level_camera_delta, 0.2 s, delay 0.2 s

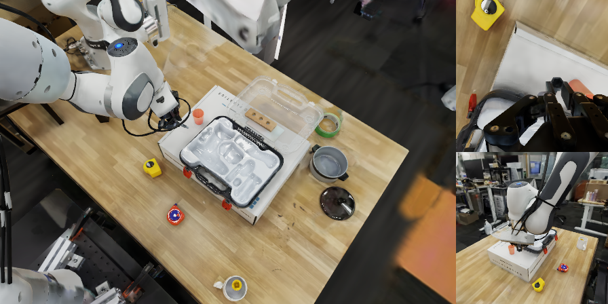R -162 805 523, 19 98 7, 20 -11 97, 18. Camera 1001, 1 89 45, 100 -1 0

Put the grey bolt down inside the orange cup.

R512467520508514539482
